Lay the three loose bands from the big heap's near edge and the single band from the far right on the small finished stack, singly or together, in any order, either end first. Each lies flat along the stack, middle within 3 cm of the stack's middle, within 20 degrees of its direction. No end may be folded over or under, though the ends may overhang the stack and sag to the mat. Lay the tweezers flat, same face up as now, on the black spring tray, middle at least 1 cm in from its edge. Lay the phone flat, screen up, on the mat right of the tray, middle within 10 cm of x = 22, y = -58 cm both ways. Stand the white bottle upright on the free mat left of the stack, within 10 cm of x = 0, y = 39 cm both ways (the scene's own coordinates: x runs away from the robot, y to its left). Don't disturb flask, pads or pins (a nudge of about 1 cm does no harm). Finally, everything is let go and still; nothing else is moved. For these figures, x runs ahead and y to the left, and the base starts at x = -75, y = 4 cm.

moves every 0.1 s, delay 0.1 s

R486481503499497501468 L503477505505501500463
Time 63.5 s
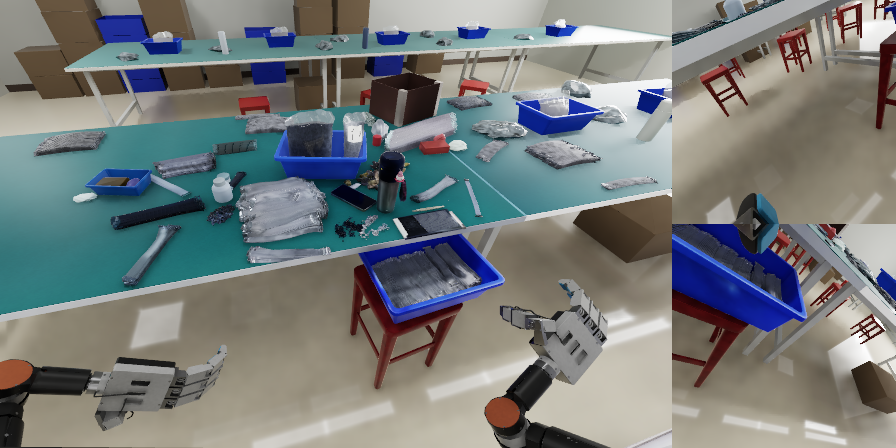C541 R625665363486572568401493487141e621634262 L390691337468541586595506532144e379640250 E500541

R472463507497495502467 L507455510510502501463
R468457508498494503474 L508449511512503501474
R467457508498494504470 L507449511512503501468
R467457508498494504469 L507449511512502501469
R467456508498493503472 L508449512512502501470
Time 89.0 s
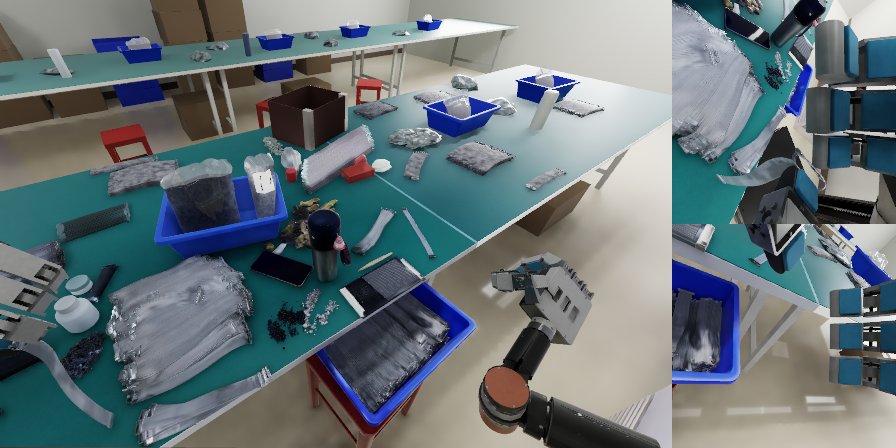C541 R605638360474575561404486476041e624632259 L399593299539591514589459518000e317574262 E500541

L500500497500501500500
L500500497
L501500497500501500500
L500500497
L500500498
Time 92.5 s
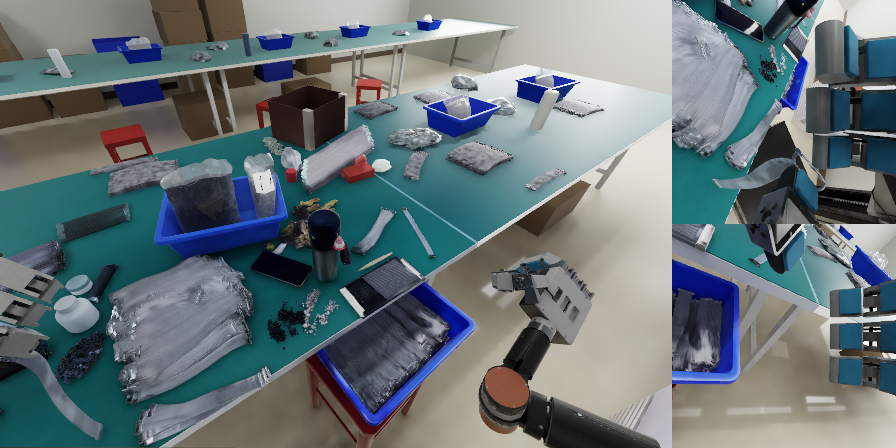C541 R605638360474575561404486476041e624632259 L399593295539591512590459514000e317572262 E500541

hold
hold
hold
hold
hold
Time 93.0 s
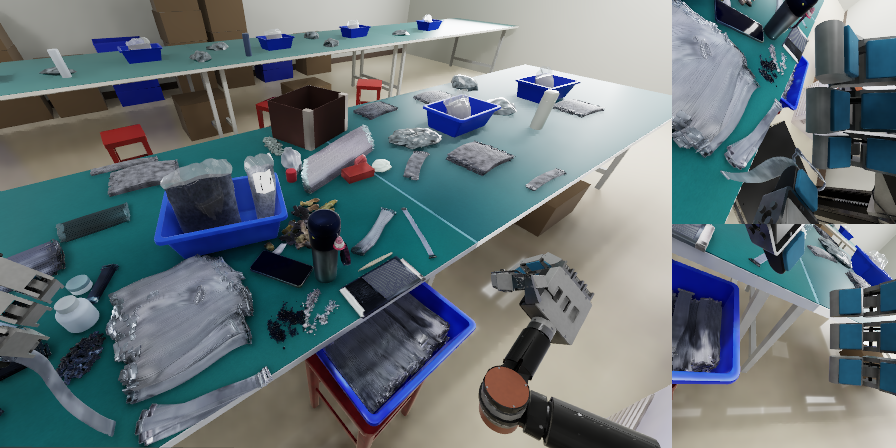C541 R605638360474575561404486476041e624632259 L399593295539591512590459514000e317572262 E500541

hold
hold
hold
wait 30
L502506500500501501500
L504511501499501503500
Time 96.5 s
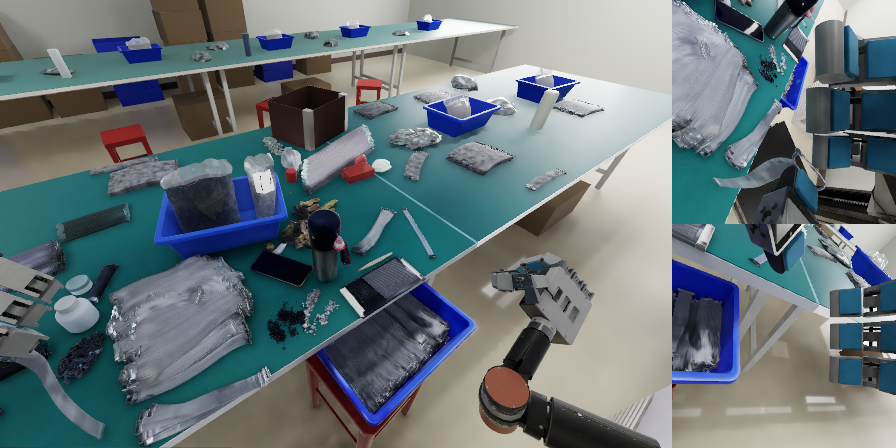C541 R604638360474575561404486476041e624632259 L400594295539591512590459514000e317572262 E500541

L505512501499500504500
L505513502499500503500
L503509501
L507506502500500501500
L511506503500500502500
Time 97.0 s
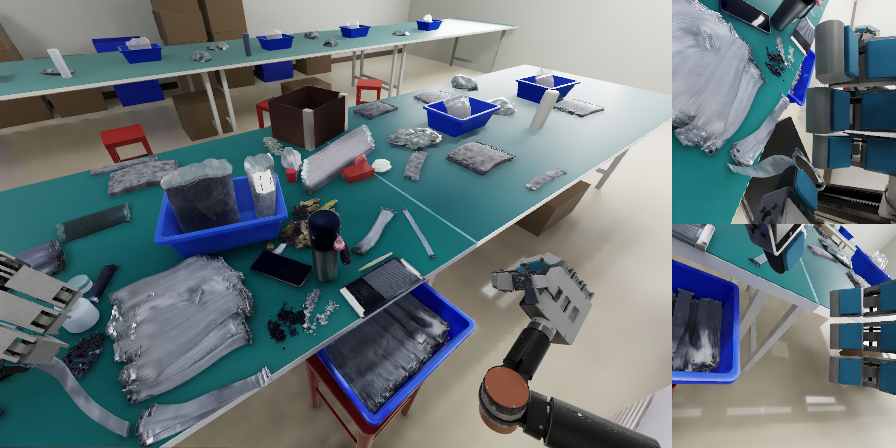C541 R604638360474575561404486476041e624632259 L402599295535593511592464514000e318575264 E500541

L512505503
L512505503500500502500
L512506503e504500507
L512506504500500501500
L510504503
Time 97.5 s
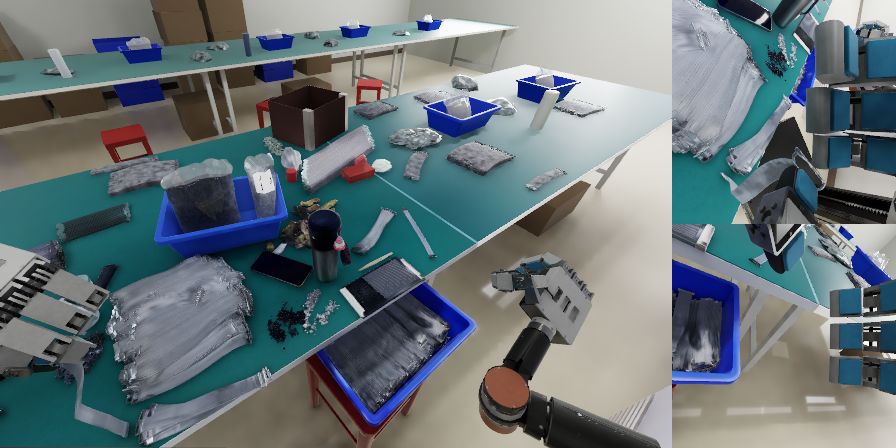C541 R605638360474575561404486476041e624632259 L408603297531594511593467515000e320577267 E500541

L510504502499500501500
L511505503499500502500
L512505504
L513505504500500501500
L513506503500500502500
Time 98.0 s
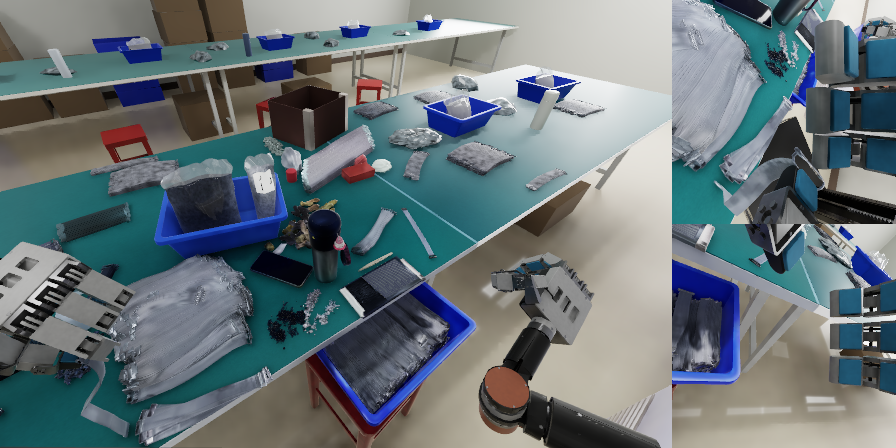C541 R605638360474575561404486476041e624632259 L414605299529595510594470515000e323579271 E500541

L512506503e505498509
L510504503500500501500e504496508
L509504503499500502500
L511506503
L512507503500501502500
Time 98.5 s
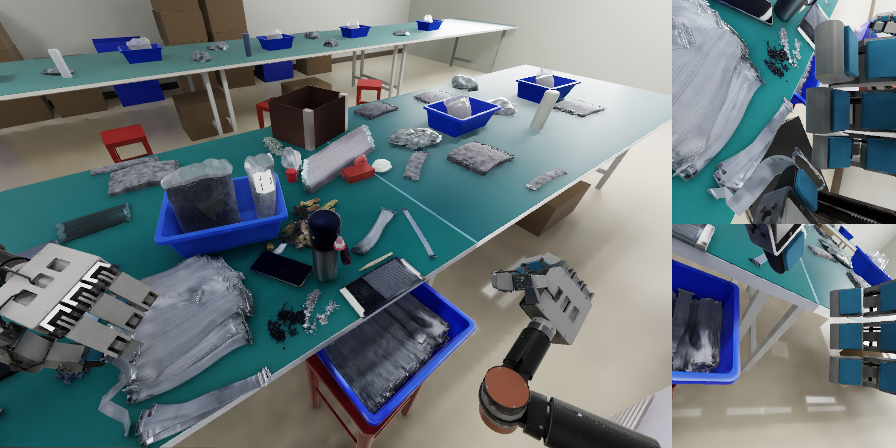C541 R605638360474575561404486476041e624632259 L420608301526596509595473515000e325580275 E500541

L512507503
L512506503500500501500
L511506503499500502500e506498508
L509505502e505495508
L509506503500500502500
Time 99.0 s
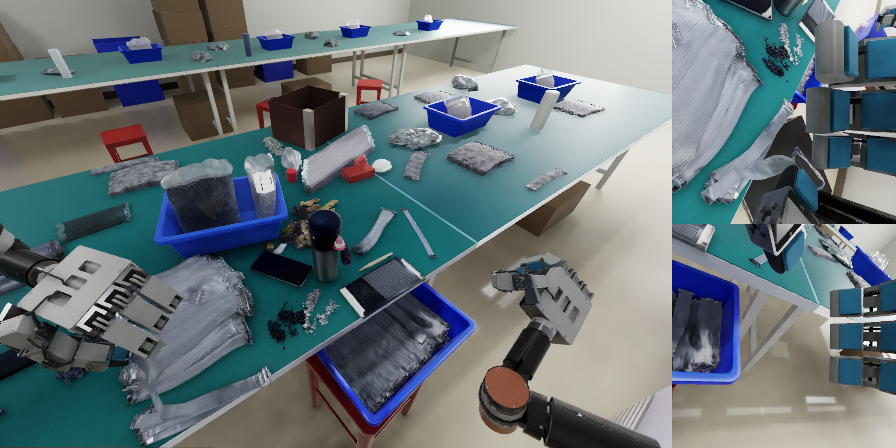C541 R605638360474575561404486476041e624632259 L426612302523597508596476515000e329582279 E500541

L511507503
L512507503499500502500
L511508503
L511508503500500502500
L511508503
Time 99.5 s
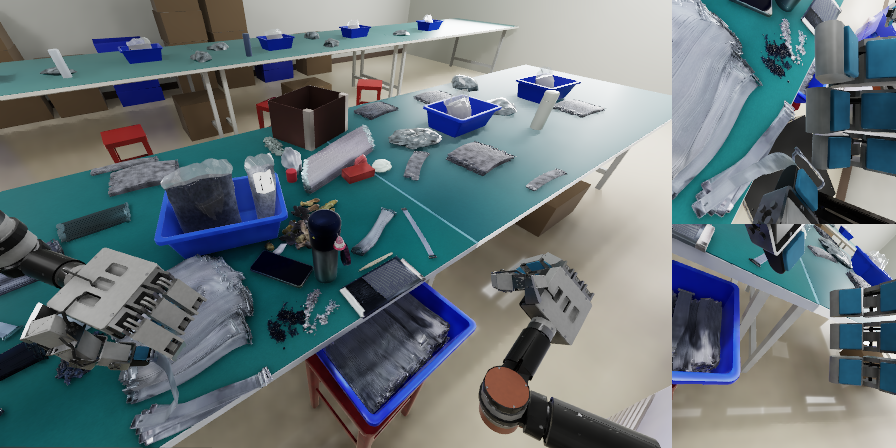C541 R605638360474575561404486476041e624632259 L432616304519598508597480515000e333583283 E500541

L509506502500500502500
L509507502499500502500
L510508503499500502500
L510509503499500502500
L510509503500500503500
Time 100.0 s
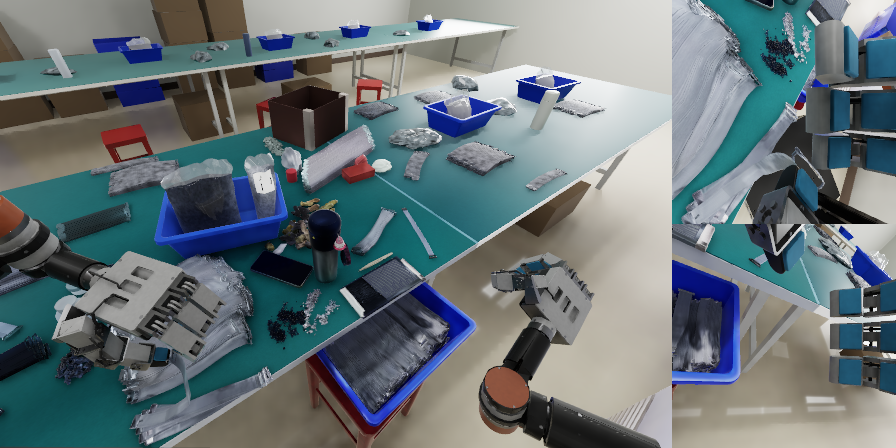C541 R605638360474575561404486476041e624632259 L437620305515599507597484516000e337585286 E500541

L510509503
L510508503499501502500
L508507502
L509507502500500502500
L510509502500500503500
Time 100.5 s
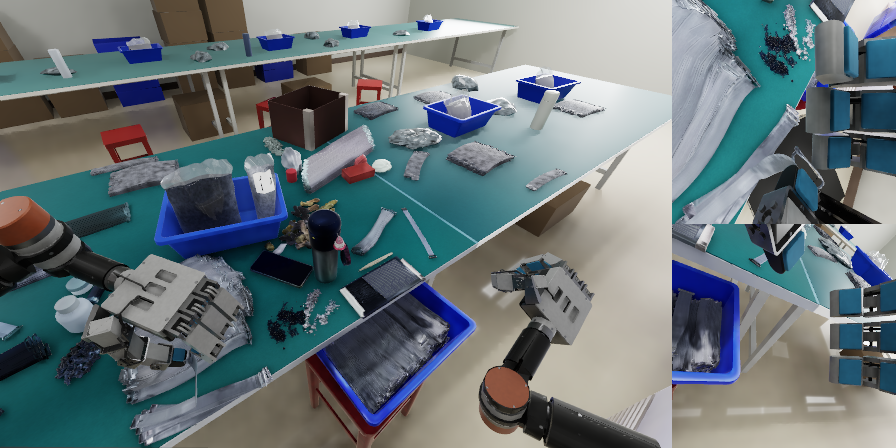C541 R605638360474575561404486476041e624632259 L442625307511599506598488515000e342588290 E500541

L510509502499500503500
L510509503
L510510503500500502500
L509510502499500503500
L508507502
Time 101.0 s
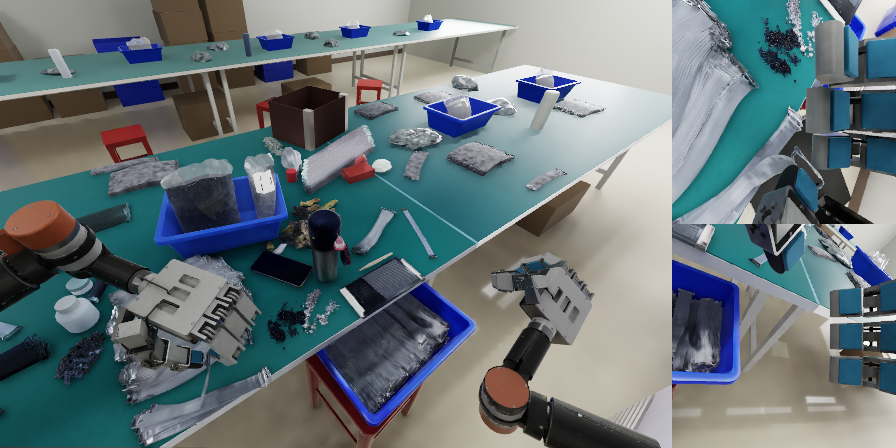C541 R605638360474575561404486476041e624632259 L447630308506600505599493516000e347590293 E500541

L508508502500500502500
L508510502
L509510502499500502500
L509510502499500503500
L509510503
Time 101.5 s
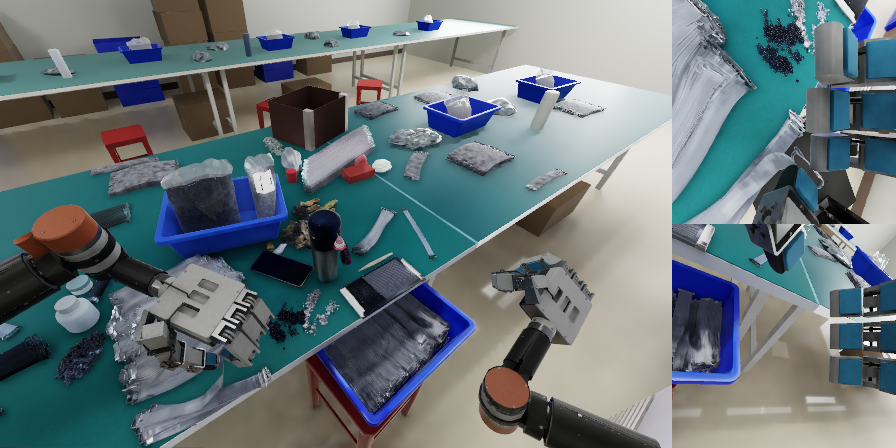C541 R605638360474575561404486476041e624632259 L451635309502600504599497516000e352591295 E500541

L509510502500500502500
L507509501
L507509502499500501500e511509502
L507511502499500502500
L508511502
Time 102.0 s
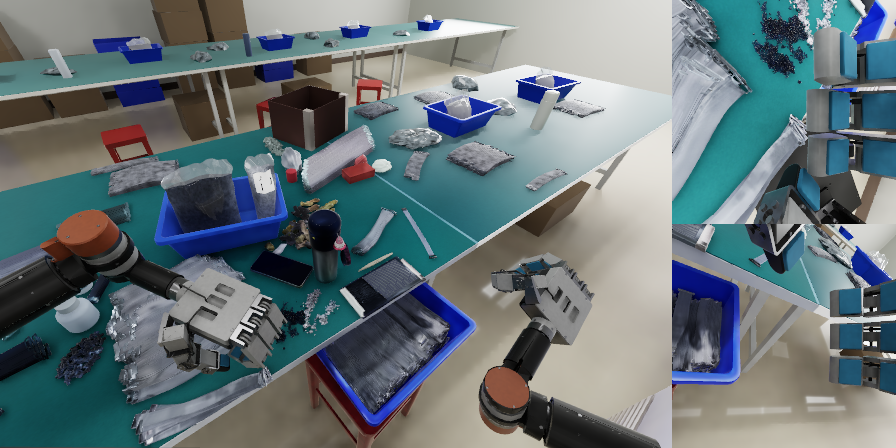C541 R605638360474575561404486476041e624632259 L455640311499600503599501516000e357594297 E500541

L508511502499501502500
L508511501
L508509501500500502500
L506509501
L503505501
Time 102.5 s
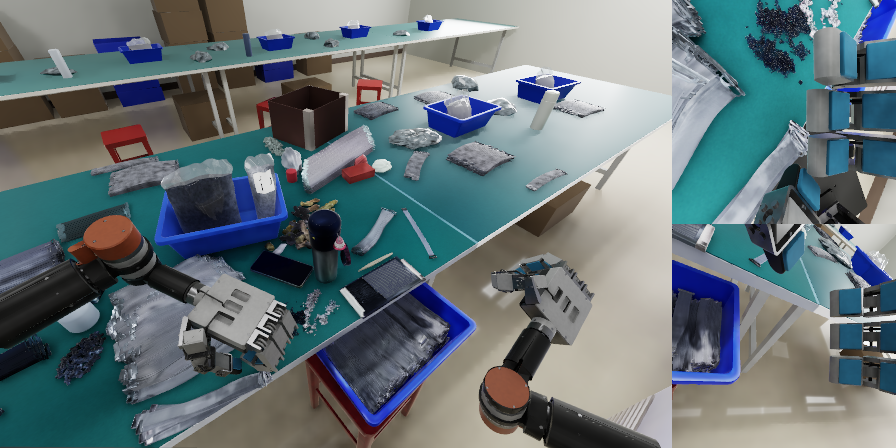C541 R605638360474575561404486476041e624632259 L459646312495600503599504516000e363596298 E500541

L503505501
L504507501
L505506501
L504506501
L504505501499500501500
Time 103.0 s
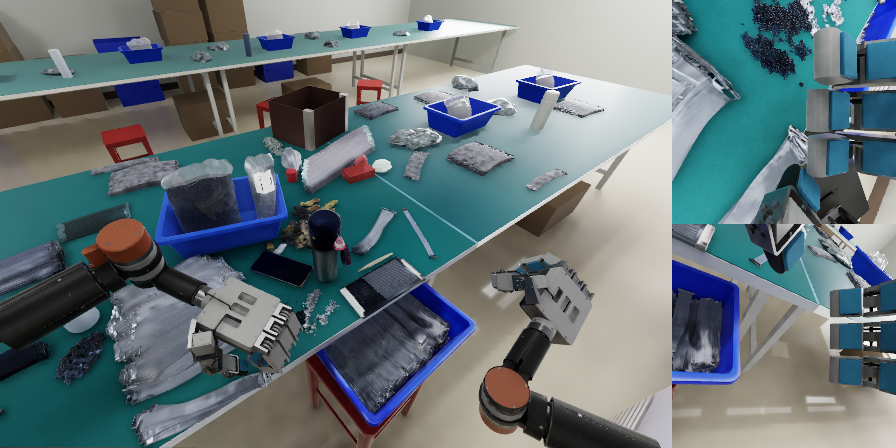C541 R605638360474575561404486476041e624632259 L461649312495600503599505516000e366598299 E500541

L503505500
L503504500
L503504501
L502504501
L502503500
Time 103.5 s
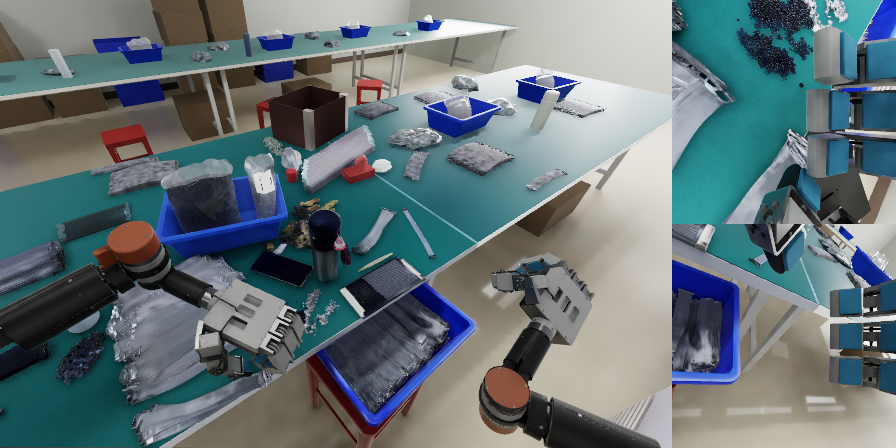C541 R605638360474575561404486476041e624632259 L463652313494600502599506515000e369599299 E500541

L502503500
L502502500
L502502500
L501502501
L501502501
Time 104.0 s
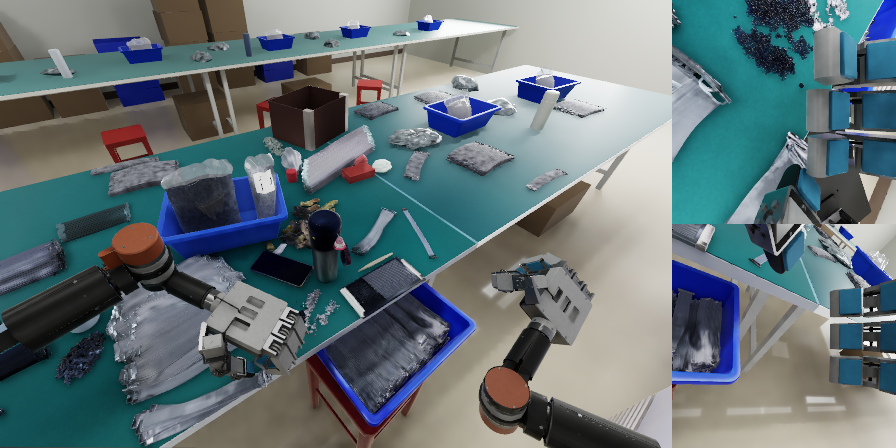C541 R605638360474575561404486476041e624632259 L464653313494600502599506515000e370600299 E500541

L502502500
L502502500
L501502500
L501502500
L501502500500500501500
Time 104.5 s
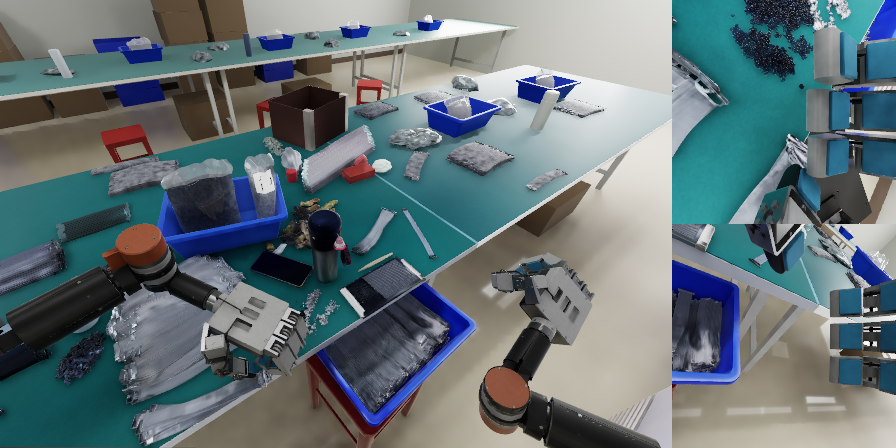C541 R605638360474575561404486476041e624632259 L464654313494600502599506515000e371600299 E500541

L501502500
L501502501
L502502501
hold
hold
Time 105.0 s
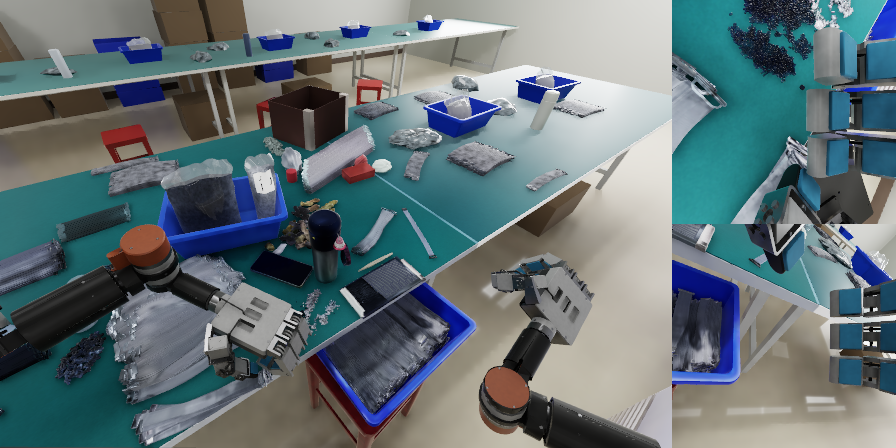C541 R605638360474575561404486476041e624632259 L465655313493600502599506515000e372600299 E500541

hold
hold
L500500500500500500528
L500500500500500500528
L500500500500500500517
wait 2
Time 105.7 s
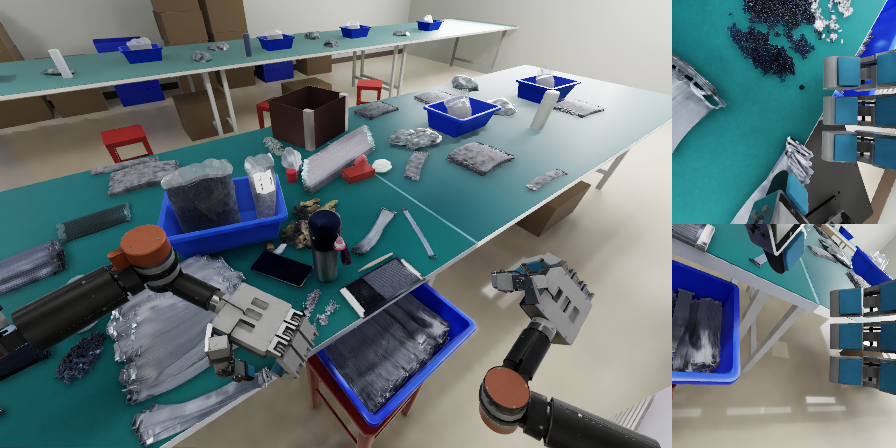C541 R605638360474575561404486476041e624632259 L465655313493600502599506515026e372600299 E500541

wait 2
L500496500
L500492500
L499478500
L499466500
L499480501
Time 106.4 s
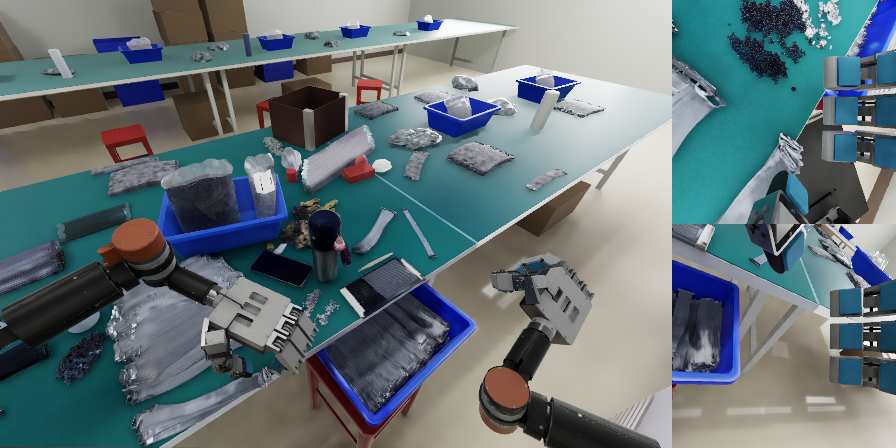C541 R605638360474575561404486476041e624632259 L465648313493600501599506516026e370598300 E500541

L500496501
hold
hold
L498502508500498500500e500502499
L491508526501493499500e500509496
L482516542501488499500e500515493
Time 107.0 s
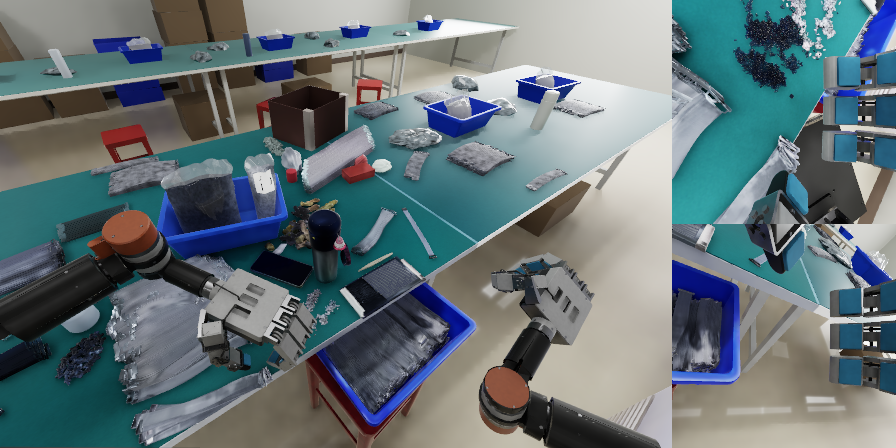C541 R605638360474575561404486476041e624632259 L464646317493600502598506518027e369597300 E500541

L473522545500486500500e501518491
L471523537498487501500e500517491
L479517521498491500500e500511494
L492506507499496500500e499505497
L498501501
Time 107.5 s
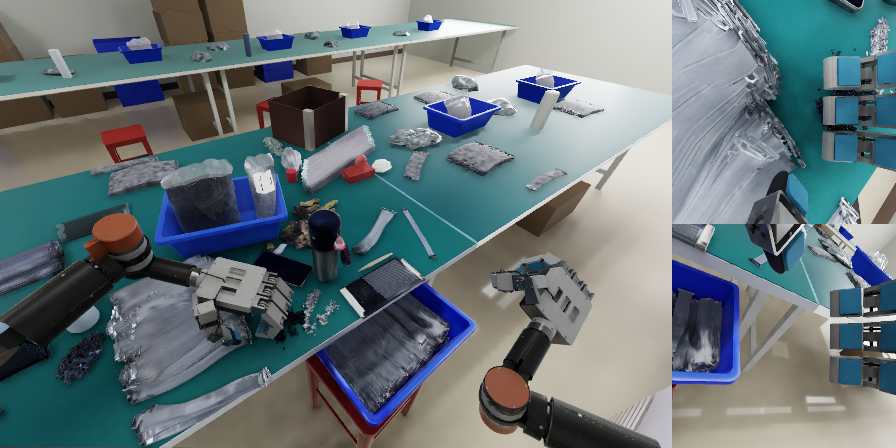C541 R605638360474575561404486476041e624632259 L453655334493600500593506537027e369604297 E500541

hold
hold
hold
L500501501500500500487
L500502501500500500486
L500501501
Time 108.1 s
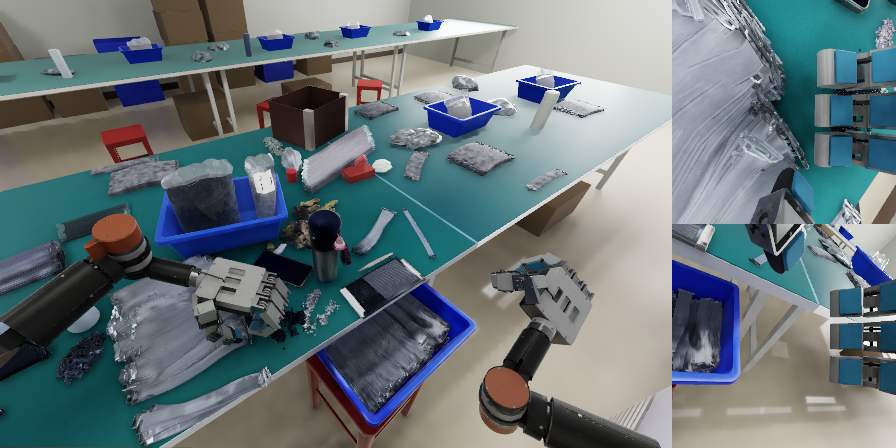C541 R605638360474575561404486476041e624632259 L452656334493600500592507538012e370604297 E500541

L500502502
L500502502
L500502502
L500502502
hold
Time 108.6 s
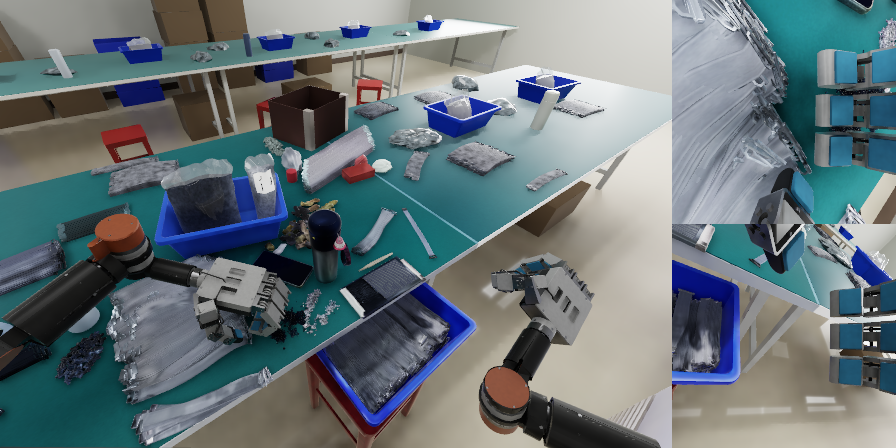C541 R605638360474575561404486476041e624632259 L452657335493600500592507538012e371604297 E500541

L500501501
L500502502
L500502502
L500502501
L500502501
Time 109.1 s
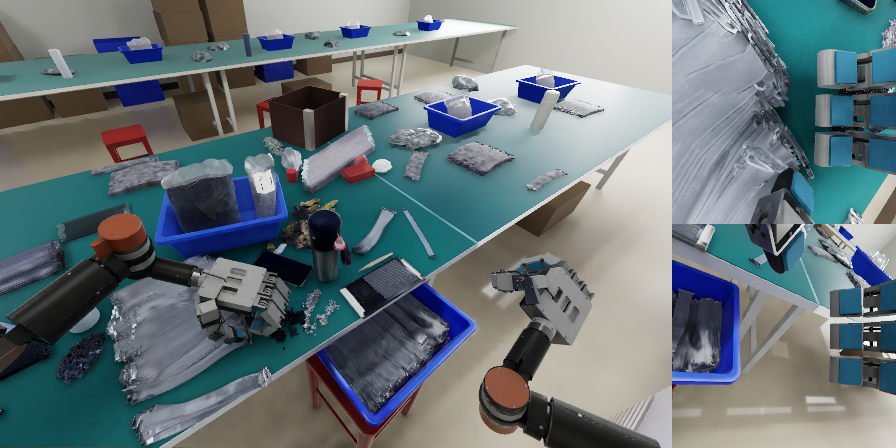C541 R605638360474575561404486476041e624632259 L452658336493600500592507538012e372604297 E500541

hold
L500502501
L500503500
L500502500
L500502500
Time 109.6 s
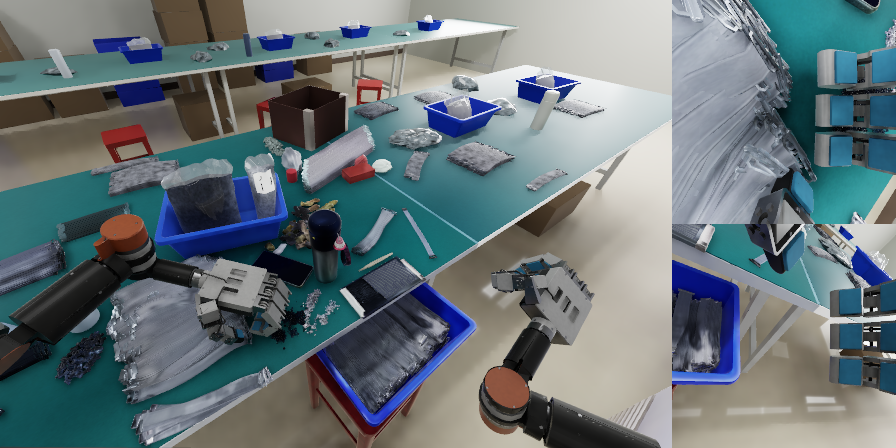C541 R605638360474575561404486476041e624632259 L452659336493600500592507538012e373604298 E500541

L500502500
L500503500
L500502500
L500501500
L500502500
